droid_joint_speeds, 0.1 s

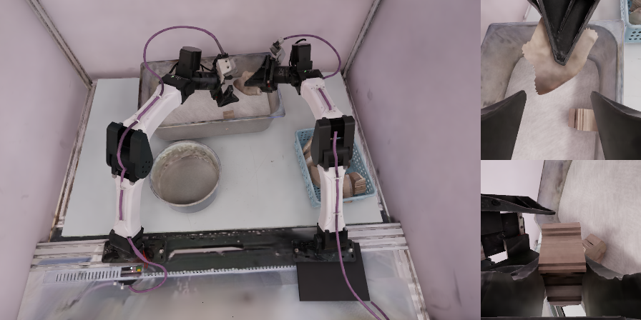R joints 8 136 122 -21 -61 34, 532 -72 213, 28 92 -28, 32 -36 -87, 37. L joints -22 127 115 -20 43 35, 514 -12 216, 32 -87 -38, -94 -27 -19, 84. Camera -158 -29 966, 46 -1 -89, -1 -100 1

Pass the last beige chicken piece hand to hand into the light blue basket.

[-0.12, -0.46, -0.44, -0.40, 0.22, -0.41, 0.68, -0.04, -0.13, -0.19, -0.03, -0.28, -0.53, 0.00]
